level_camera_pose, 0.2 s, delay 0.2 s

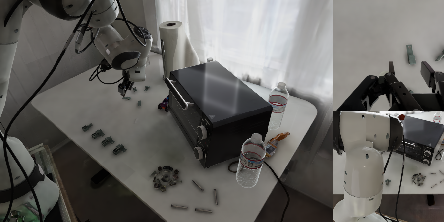R -240 576 896, -39 87 29, 48 -8 88, 46. Camera 647, -5 62 78, 100 9 0
R440644474461587529548492588046

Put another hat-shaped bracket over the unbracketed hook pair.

R450645487468593520544496589046
